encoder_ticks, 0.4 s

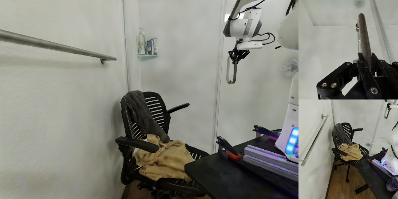R joints -15 13 -24 -116 22 162 -24, 561 -453 418, 47 -32 -83, 55 84 -1, 20. Camera -156 574 396, 89 -40 -21, -42 -91 -4
1876,2190,1775,725,2294,3891,1774,20

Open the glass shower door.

1854,2101,1786,626,2330,3890,1669,0
